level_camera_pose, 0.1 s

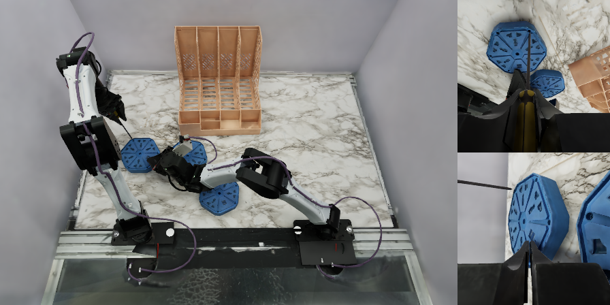R -253 923 474, -63 33 70, 52 85 7, 0. L -344 782 553, 3 100 7, 49 -7 87, 17. Camera 967, 3 88 48, 100 -3 0
R437731368437533570552585507000 L414696388503600507549493587017

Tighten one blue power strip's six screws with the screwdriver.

R437732368438535570554584506000 L414698388504600504548495587000
